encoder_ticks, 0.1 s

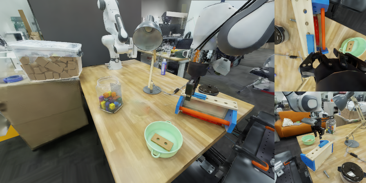R joints 4 1 13 -149 -1 152 3, 425 121 154, 1 -2 -100, -24 97 -2, 57. Camera 226 590 437, 69 -53 -49, -61 -79 -2
2090,2064,2190,351,2035,3774,2080,57

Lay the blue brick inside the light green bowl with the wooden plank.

2046,2002,2142,345,2081,3707,1939,57
